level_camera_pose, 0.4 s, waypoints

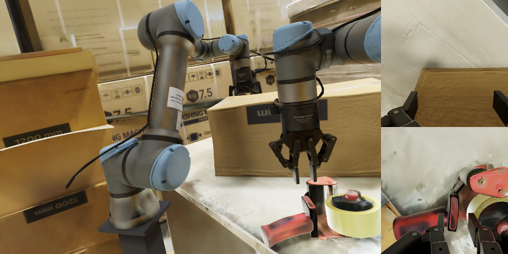R 210 265 525, 0 100 0, 100 0 -7, 31. L 231 191 1164, -6 98 -17, 93 0 -37, 88. Camera 389, -4 20 98, 98 18 0
R553566381500600500600500493031 L558548541494598483593500463088

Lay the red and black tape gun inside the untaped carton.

R553566381500600500600500493032 L559548540493598483592500460088
